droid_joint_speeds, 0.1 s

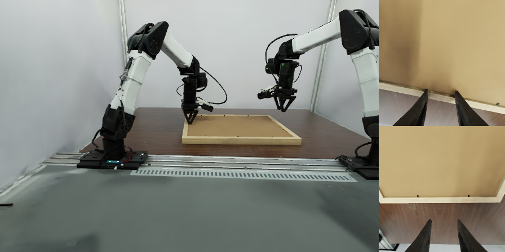R joints 27 114 96 -72 0 -65, 336 -226 101, 0 0 -100, 100 4 0, 44. L joints -34 119 89 -58 -4 43, 340 187 36, 6 3 -100, -97 -23 -7, 48. Camera -560 130 303, 95 6 -31, 6 -100 0

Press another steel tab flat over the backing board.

[0.00, 0.00, 0.00, 0.00, 0.00, 0.00, 0.54, 0.01, 0.03, 0.05, -0.05, 0.05, 0.31, 0.48]
